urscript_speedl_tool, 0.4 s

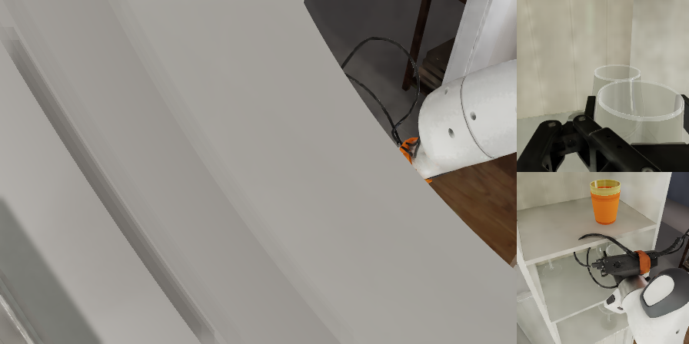R -55 820 837, -39 6 92, 92 0 39, 75. Camera 931, 0 77 63, 100 0 0

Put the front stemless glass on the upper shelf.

speedl(in_tool([0.021, 0.023, -0.153, -0.04, 0.01, 0.01]), a=5)
rq_move(153)
